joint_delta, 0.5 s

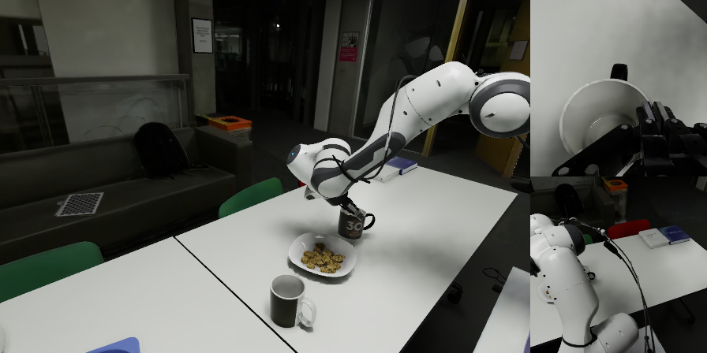R joints 16 42 -6 -90 -30 95 -39, 565 -29 122, -39 -63 -67, -87 48 6, 6. Camera 148 823 629, 67 -64 -39, -68 -73 3

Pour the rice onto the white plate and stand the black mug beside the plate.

R510531480483458556547495
